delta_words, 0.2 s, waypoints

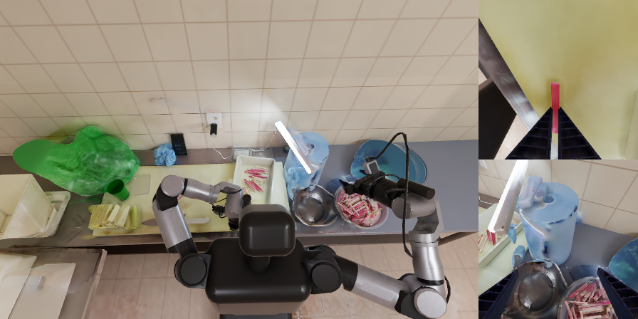R 436 903 481, -33 58 75, 91 0 41, 103. L -34 1200 379, 0 100 0, 34 0 94, 9. Camera 1230, -2 85 53, 100 3 0

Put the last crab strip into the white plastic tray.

L up 7 close 1
